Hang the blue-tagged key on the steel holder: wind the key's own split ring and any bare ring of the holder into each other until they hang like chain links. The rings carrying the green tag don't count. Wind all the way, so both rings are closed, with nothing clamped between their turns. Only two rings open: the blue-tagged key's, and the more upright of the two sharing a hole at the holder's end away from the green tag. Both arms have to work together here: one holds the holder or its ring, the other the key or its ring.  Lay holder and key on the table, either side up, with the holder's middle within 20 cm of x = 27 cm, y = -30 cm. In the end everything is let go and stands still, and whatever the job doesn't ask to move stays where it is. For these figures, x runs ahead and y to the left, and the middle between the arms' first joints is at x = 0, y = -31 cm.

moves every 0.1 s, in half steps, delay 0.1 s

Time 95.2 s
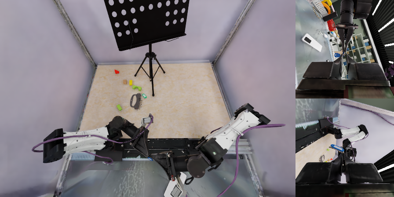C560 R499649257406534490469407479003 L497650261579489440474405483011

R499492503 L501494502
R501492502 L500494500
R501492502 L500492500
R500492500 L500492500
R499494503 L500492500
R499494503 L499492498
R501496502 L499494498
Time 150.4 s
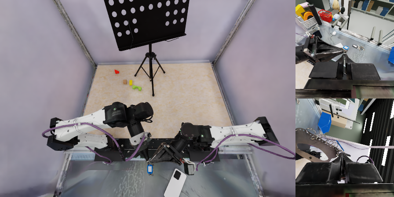C560 R500636251434503425519404479003 L496636255539528412410493458002

R500506500 L482504495
R500506500 L482504495
R500506500 L482504495
R499506498 L484504494497500507499
R499506498 L485504493497500509499
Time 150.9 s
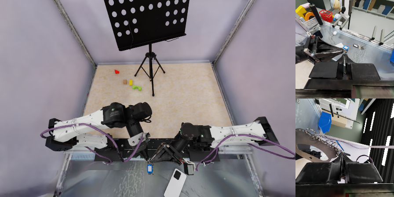C560 R500637251433503426519404479003 L495636256541528413410496456002

R502504499 L485502493494502509499
R502504499 L488502493496502508499
L488502493496502508499
L488500493496502505499
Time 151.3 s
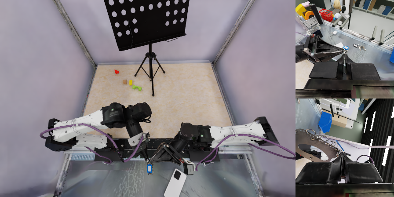C560 R499637251433504426519404479003 L495637256541529413410494456002

L491500494496502505499
L491500494496502505499
R502500496 L494498495
L495498496
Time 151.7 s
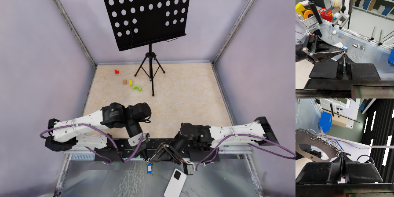C560 R499637252433504426518404479003 L494637256541529413411493456002

L495498496
L495496496
L495496496
L495496496
L495496496
L495496496
R503500498 L495496496
L495496496
L494500495499490498499
R503500498 L494502495502480496499
R503498498 L494504495504468492499
R505490497 L497496492506464491499
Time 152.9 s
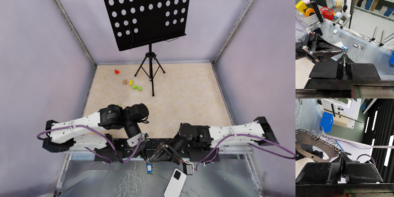C560 R498640252432506427515404478003 L493639256548530418414495448002

R508488494501494504498 L503492491503462491499
R510488493501494504498 L505494487501462494499
R510486493501494504498 L507496488498462494499
R510482493499494506498 L507496488500462493499
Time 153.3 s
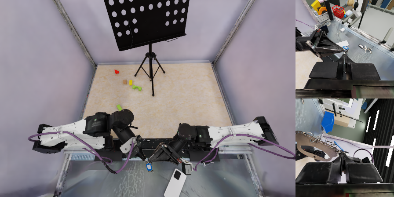C560 R498641252432507427514403478003 L492641256565532431426502432002

R510478493498494508498 L505494489499462491499
R510474493500494510498 L505494489500462490499
R511472495500494510498 L506492491497474492499
R513470494500494510498 L509488492497484495499
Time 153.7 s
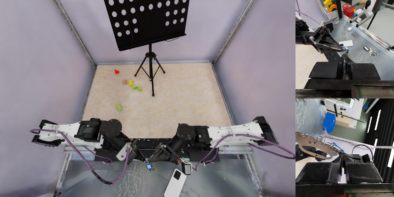C560 R498642252432509427512403478003 L491642255576532443438507422002

R513468494499494513498 L509486492493494497499
R513466494499494513498 L509484492495498496499
R513466494499494513498 L509484492497500495499
R513466494499494513498 L509484492498500494499
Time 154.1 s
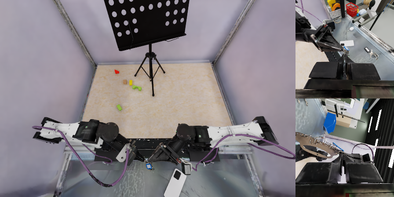C560 R497643252432509427511403478003 L491642255578532447442506419002

R513466494499494513498 L509484492498500494499
R513466494499494513498 L509482492498500494499
R513466494499494513498 L509482492497502492499
R513466494499494513498 L509482492497502492499
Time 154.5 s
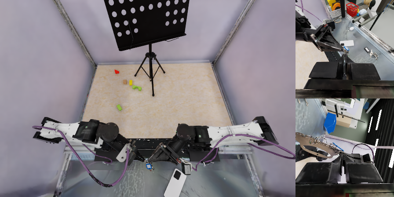C560 R497643252432509427511403478003 L491643255578532447443505418002

R513464494499494513498 L509482492497502492499
R513464494499494513498 L509482492497502492499
R513464494499494513498 L509482492497502492499
R512464497499498516498 L510478493499500491499
R513464498500502514498 L511476495500498490499
R513464501499506513498 L511474498502494489499
R513464501499508513498 L512468497503494486499
R509464506499512513498 L511464498503494483499
R509462506499514513498 L511462498501494484499
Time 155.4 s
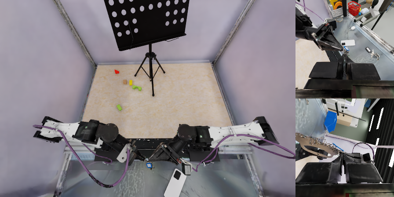C560 R498643253430510430510403476003 L491643256580533450446507416002

R507462510499518513498 L510462500502492482499
R506464513496520512498 L509464503504492481499
R507464517496524512498 L510464508503492479499
R508466519495526511498 L510468510503492479499
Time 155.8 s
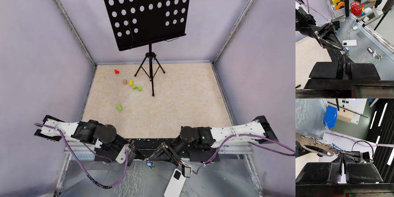C560 R498643254425510435510404474003 L491642257583533454449510415002

R506468520494526509498 L510470510504494478499
R506466520494528509498 L510470510504494478499
R507466522494528509498 L510470510506494477499
R507466524494528509498 L511468512505492475499
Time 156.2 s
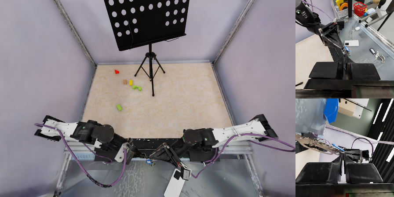C560 R498643255417511445507404471003 L491643259586530458453513413002

R508464526492530510498 L510468515505492475499
R506464527492530510498 L510466515506492474499
R508462529491532511498 L510466515506492474499
R509462530491532511498 L510464518506490474499
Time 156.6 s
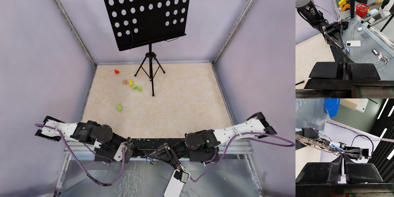C560 R497644257412512454503405469003 L491643261588527461456516412002

R508460533491534511498 L511464519505490472499
R508458536490534514498 L510462522505490472499
R508458533489528512498 L510460518505492475499
R509456530490522514498 L510460515504492478499
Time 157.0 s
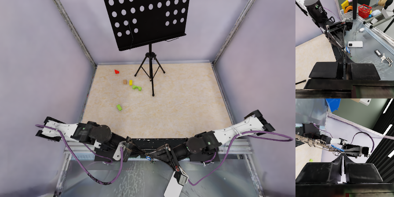C560 R497644258408513462500405467003 L491644262590524464459518411002

R510454525487516513498 L511458509505494479499
R509454523487514513498 L510458508505496479499
R509454520487514513498 L510458508504496481499
R510454518489512515498 L510458508504496481499
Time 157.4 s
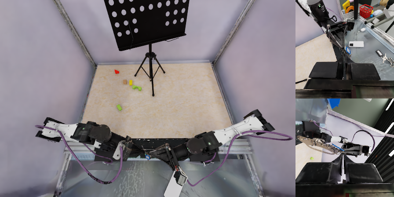C560 R497644259407513465499405467003 L491644263591524465460519410002

R510456518489512515498 L511458505504496481499
R510456518489510515498 L511458505504496481499
R510454518489510515498 L511458505504496481499
R510456518489510512498 L511458505504496481499
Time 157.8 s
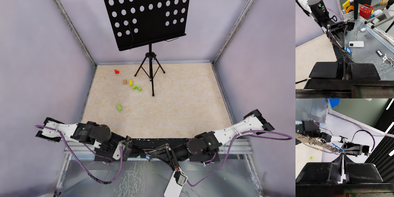C560 R497644259407513466499405467003 L491644263591524465460519410002

R510454518489510512498 L511458505504496481499
R510454518489510512498 L511458505504496481499
R510454518490510514498 L511458505504496481499
R509454516490510514498 L511458505504496481499
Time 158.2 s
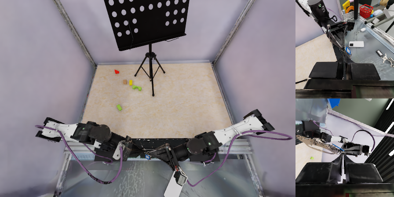C560 R497644259407513466499405467003 L491644263591524465460519410002

R509454516490510514498 L511458505504496481499
R500500500500500500498 L500500500500500500499
hold
hold
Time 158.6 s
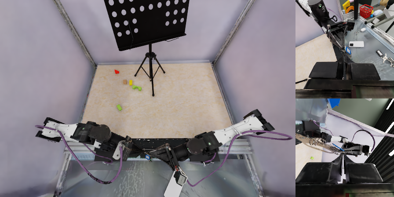C560 R497645259407514466498406467003 L491644263590525465460519410002

R503488501 L503490501
R506480501497500507498 L506484501500500493499
R506478501497500507498 L506482501500500493499
R506478501497500507498 L506482501500500493499
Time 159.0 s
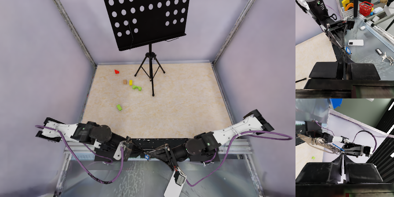C560 R497647259407515467496406467003 L490646263590527465459518410002

R506478501497500507498 L506482501500500493499
R506478501497500507498 L506482501500500493499
R507478500497500507498 L506482501500500493499
R507478500497500507498 L506482501500498493499
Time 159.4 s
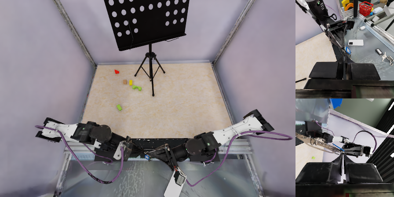C560 R497647259407515467496406467003 L490646263590527465459518410002

R507478500497500507498 L506482501500498493499
R506478501497500507498 L506482501500498493499
R507478503497500507498 L506482501500498493499
R507478503497500507498 L506482501500498493499
